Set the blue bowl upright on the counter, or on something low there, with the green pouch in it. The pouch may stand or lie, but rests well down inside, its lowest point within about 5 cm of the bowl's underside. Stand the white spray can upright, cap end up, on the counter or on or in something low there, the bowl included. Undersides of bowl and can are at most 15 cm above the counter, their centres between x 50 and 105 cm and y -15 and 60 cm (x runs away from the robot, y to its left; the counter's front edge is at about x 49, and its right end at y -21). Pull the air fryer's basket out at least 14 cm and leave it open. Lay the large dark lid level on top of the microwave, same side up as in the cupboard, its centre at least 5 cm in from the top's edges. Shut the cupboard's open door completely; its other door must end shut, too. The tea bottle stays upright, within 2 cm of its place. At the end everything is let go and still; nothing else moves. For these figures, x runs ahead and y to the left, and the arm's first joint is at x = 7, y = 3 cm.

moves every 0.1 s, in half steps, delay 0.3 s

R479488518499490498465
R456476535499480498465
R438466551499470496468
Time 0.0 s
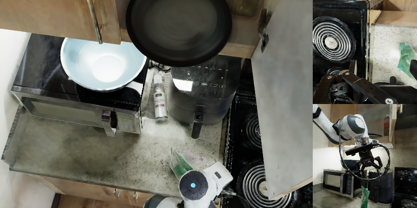C567 R546809306525596512404523515087e490721188

R430458557497466497478
R429456558497464497488
R430458557495464497500
R432458556493464498500
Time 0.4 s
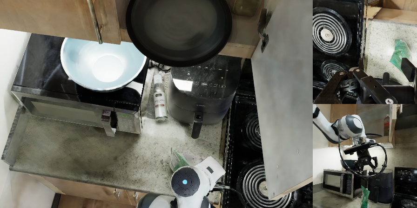C567 R538806312525595516403525504054e491721188

R430458557492464497500
R452470539493474498500
R452470539493474498500
R447468543493472498500
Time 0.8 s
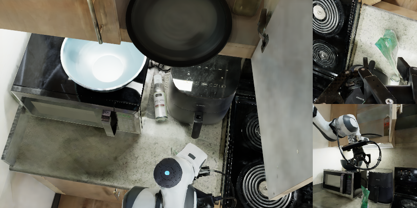C567 R528800321524595521405527487052e492720190

R437462549493468498500
R450470537493476498500
R450470540493476498500
R446470544492472497500
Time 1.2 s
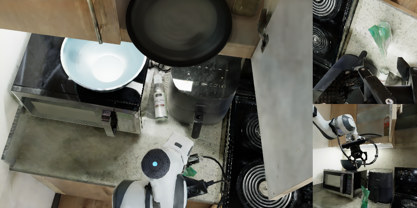C567 R521796326523594523407529475052e493720193

R436464552492468497500
R430462557492466497500
R427462560492464497500
R430464560492464497500
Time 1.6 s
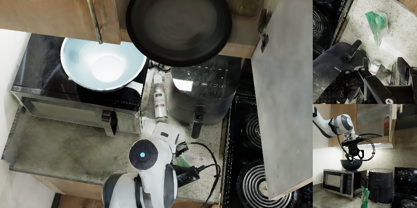C567 R513792333522594525412531463052e494719197

R429464561492464497500
R429466561492464497500
R429466561492464497500
R429468561492464497500
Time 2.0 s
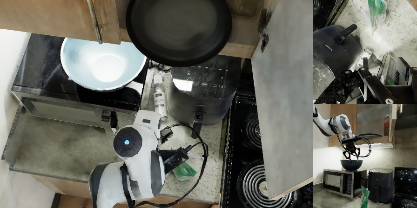C567 R502787341520594528421532448052e495718203

R427468562492464497500
R429470561492464497500
R427472562492464497500
R426474564493464495500
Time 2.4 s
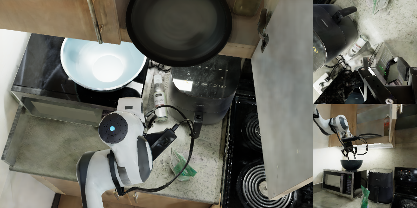C567 R491782350517594531432533435052e494717210

R429476561493464495500
R427478562493464495500
R426480564492462497500
R427482562492464497500
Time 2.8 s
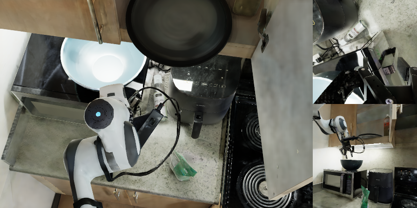C567 R479778360513594533447534422052e493717220

R427482565492464497500
R430484563493464495500
R434484559493466495500
R448488547495474497500
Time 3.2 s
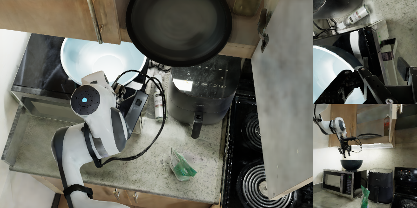C567 R468775368509594534463534414052e490718229

R457488539493478498500
R464490531493482498500
R468490527494482500500
R470490523494484500500
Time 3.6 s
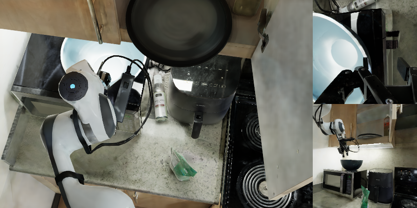C567 R460774375507594534475535410052e488720237

R474492519494488500500
R477494517494490500500
R478494514494490500500
R479494513496490498500
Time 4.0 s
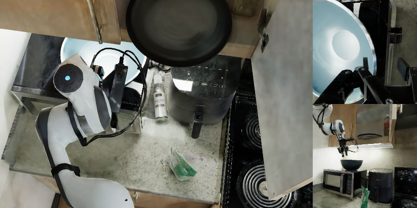C567 R456773379505594534483534408052e487722242

R481494511496490498500
R487496509496492501500
R491498505496494501500
R496498501496496501500
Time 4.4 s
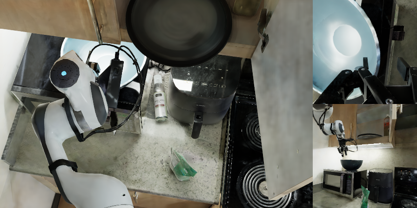C567 R453772381505594534487534407052e486723244

hold
hold
hold
hold
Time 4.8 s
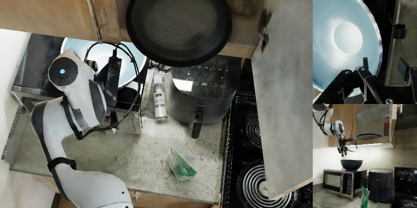C567 R452772382504594534488534407052e486724246

hold
hold
hold
hold
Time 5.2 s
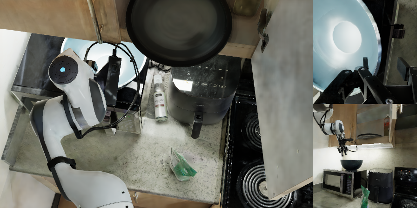C567 R452772382504595532489532406052e486724246

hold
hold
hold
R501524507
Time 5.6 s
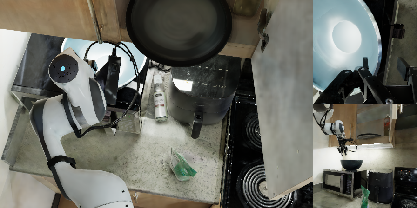C567 R452772382503595532489532406052e485724247

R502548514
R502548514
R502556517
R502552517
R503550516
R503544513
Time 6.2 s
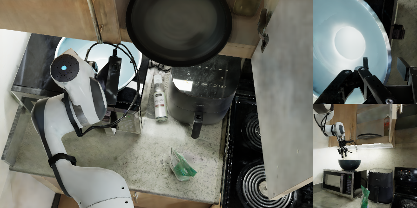C567 R452776383504595530489530405052e485725248

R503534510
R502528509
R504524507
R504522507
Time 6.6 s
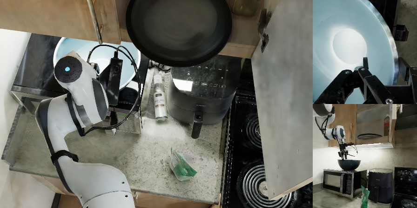C567 R452784385504596529489530405052e485726250

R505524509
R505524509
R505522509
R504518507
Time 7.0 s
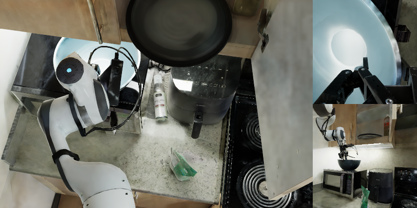C567 R452787386503596529489530405052e485727251

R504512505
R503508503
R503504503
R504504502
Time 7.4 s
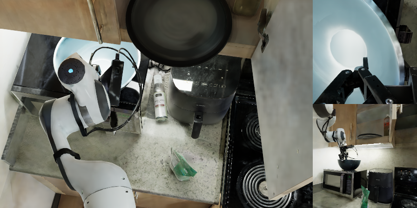C567 R452789387503596529489530405052e485727252

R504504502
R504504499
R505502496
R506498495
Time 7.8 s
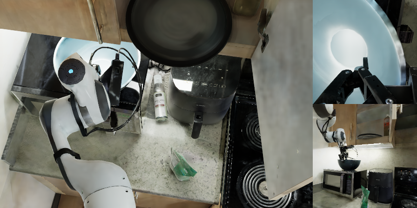C567 R452789387503595531489531405052e485727252

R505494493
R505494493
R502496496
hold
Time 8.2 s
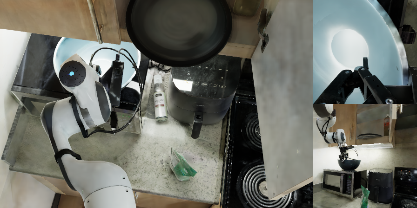C567 R452790388503595532489532406052e485727252

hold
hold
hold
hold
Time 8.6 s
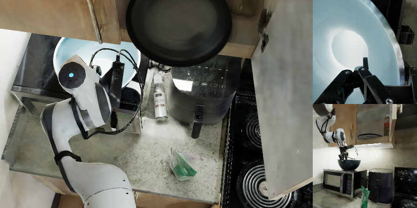C567 R453789387504595532489532406052e485726251

hold
R490500495
R482500489
R477500483
R481500484
R484498482
R486496483
R484496482
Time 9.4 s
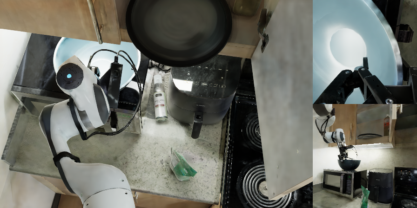C567 R451790386503595532489532406052e485726250

R483496480
R483498480
R489498484
R492498488
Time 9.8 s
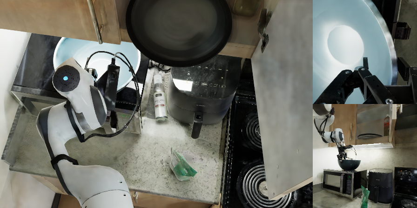C567 R449790384503595532489532406052e485726249

R496498493
R498498494
R498498494
R498498494
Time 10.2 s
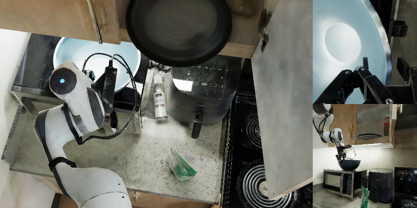C567 R447790383503595532489532406052e485725248

R497498497
hold
hold
hold
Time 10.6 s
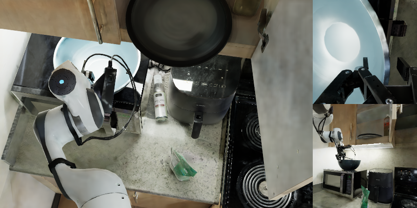C567 R447790382503595532489532406052e485725248

hold
hold
hold
hold
hold
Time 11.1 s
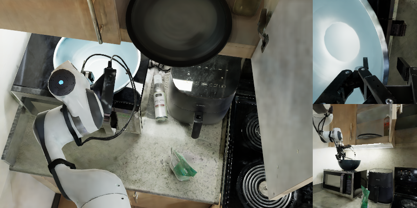C567 R447789382504595532489532406052e485725247

R500500500499498498460
R500500500499498498460
R500500500499498498460
R500500500499498498461
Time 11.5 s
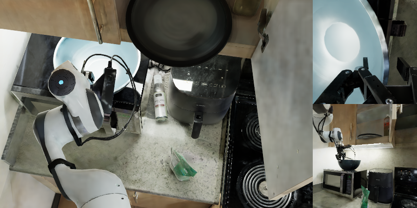C567 R447789382504595532489532406050e485725247

R500498500500498500471
R500498500500498500480
R500498500500498500490
R500498500500498500494
